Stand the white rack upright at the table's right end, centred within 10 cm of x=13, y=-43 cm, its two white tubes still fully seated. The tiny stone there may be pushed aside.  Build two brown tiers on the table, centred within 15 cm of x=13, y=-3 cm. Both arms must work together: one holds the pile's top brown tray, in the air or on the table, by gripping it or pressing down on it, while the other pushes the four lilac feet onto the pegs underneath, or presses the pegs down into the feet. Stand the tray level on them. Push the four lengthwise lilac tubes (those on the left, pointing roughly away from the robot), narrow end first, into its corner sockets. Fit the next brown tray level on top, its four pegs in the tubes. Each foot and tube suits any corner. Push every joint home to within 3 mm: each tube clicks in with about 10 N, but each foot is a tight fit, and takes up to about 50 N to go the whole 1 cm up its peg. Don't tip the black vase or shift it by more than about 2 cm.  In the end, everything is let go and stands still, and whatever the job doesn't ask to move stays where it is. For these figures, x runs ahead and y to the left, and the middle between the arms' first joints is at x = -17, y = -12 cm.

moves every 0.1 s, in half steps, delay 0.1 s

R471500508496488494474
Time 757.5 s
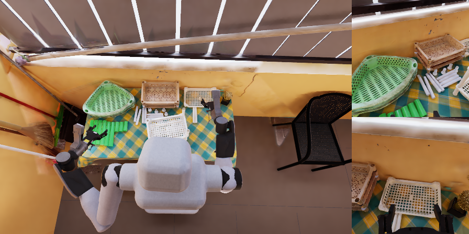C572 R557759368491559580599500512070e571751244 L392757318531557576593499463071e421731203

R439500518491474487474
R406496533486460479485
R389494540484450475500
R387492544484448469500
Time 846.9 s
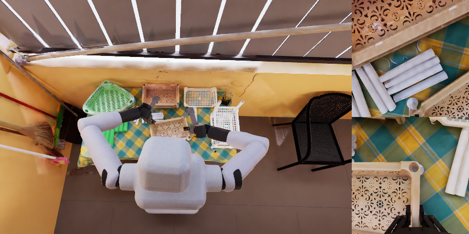C572 R525816335476593530596518520013e605715286 L459811341500600500592500462000e401702304

L484520475494500504500
L484520475494500504500
L484520475494500504500
L484520475494500504500
L484520475494500502500
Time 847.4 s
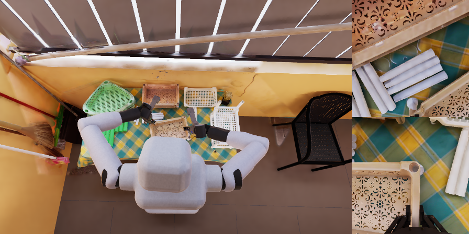C572 R525816335476592530596518520013e605715286 L459811341500600501592500462000e401702304

L484520475494500502500
L484520475494500504500
L484520475494502504500
L484520475494502504500
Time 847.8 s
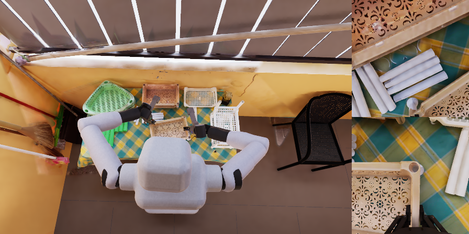C572 R525816335476592530596518520013e605715286 L459811341500600501592500462000e401702304

R498500502500500502519 L487486491500498502526
R498500502500500502519 L488450505508496499526
R498498502500500502515 L464464527529490490519
R494494502 L439492542549484484500
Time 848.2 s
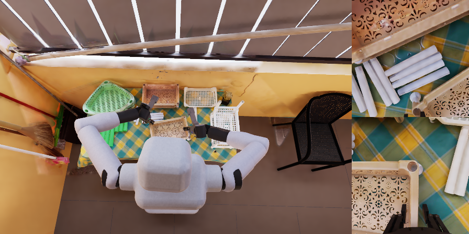C572 R525816335476593529596518520030e605715285 L456806342500600507593502464023e397701301

R504466494 L413516522549480486500e423512401
R513436483 L419520516549480486500e437514404
R526422494504470496500 L419520516549480484500
R532422506505440490500 L419520518549480484500
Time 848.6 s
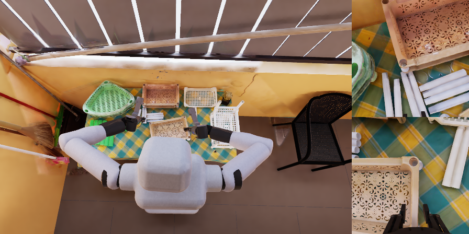C572 R526809332475593528595518525031e608711284 L440807352507588546598504478025e384701285

R540428523507430485500 L425522511539482489500
R536434525507426487500 L432522509531486492500
R538436527507424487500e512452505 L464514505518492497500
R542436527507426485500e507450512 L484510495
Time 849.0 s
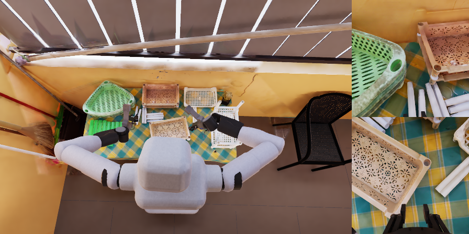C572 R533796333471594515569509572031e613698284 L427810356507571570599500490025e381704277

R538436525505426486500
R538436525507426485500
R534438528507428485500
R532442526507434487500
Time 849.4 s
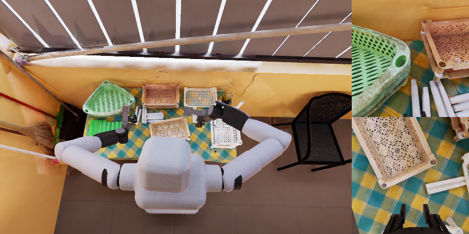C572 R540784335475597502519502598031e614688287 L426811356506571571600500491025e381704276

R517466519506464494500
R507486512502494498500
hold
hold
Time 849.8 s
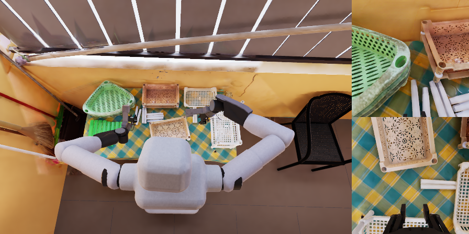C572 R544779338479598500498500600031e613681289 L426810356506570571600500491025e381705277

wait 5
L503516518
L507530536500498498500
L507540538
L504544532
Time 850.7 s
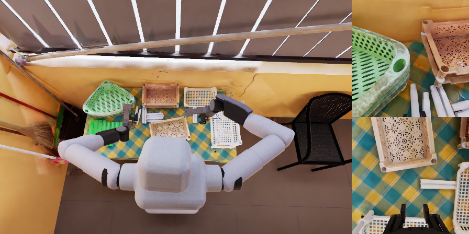C572 R543778338479598500498500600031e612681289 L428815362507570571600499491025e384708280

L501538520
L499530512
L498518504
L498508500
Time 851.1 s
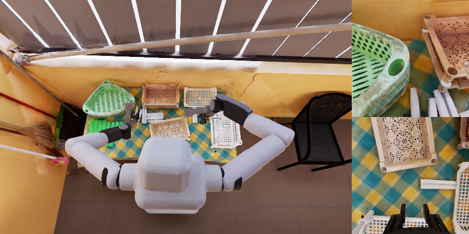C572 R543778338479598500498500600031e612681289 L428820365507570571600499491025e387712283

hold
hold
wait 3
L500500498500498500475
L500500498500498500475
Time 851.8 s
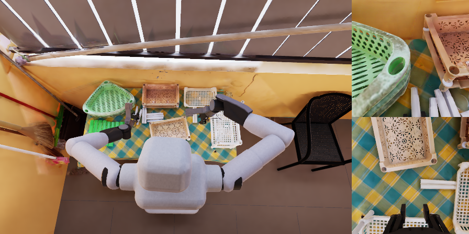C572 R543778338479598500498500600031e612681289 L427821365506570571600499492016e388712283

L502500500500500500484
L502500500500500500484
L502500500500500500484
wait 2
L498482474500504504490
L496466450500506506490
